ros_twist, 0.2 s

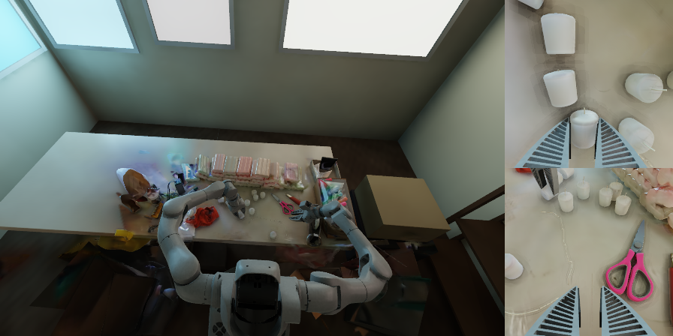R 516 -232 71, 23 55 -80, 92 -38 0, 28. L 529 107 27, 4 -18 -98, 55 -82 17, 35. Camera -114 29 1327, 63 1 -78, 6 -100 3

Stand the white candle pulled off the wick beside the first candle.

right_twist: {linear: {x: 0.000, y: 0.000, z: 0.000}, angular: {x: 0.00, y: 0.00, z: 0.00}}
right_gripper: {position: 0.030}
left_twist: {linear: {x: -0.015, y: -0.013, z: 0.021}, angular: {x: 0.01, y: -0.06, z: -0.04}}
left_gripper: {position: 0.029}
